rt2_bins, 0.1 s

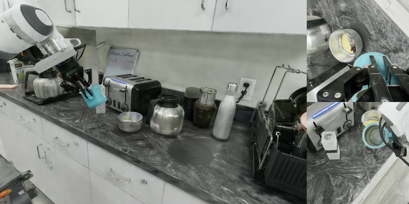R 442 109 181, 40 -31 -86, -67 53 -51, 15. Camera 128 -470 394, 74 58 -35, 64 -77 8

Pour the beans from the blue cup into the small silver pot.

0 127 136 127 136 130 125 255
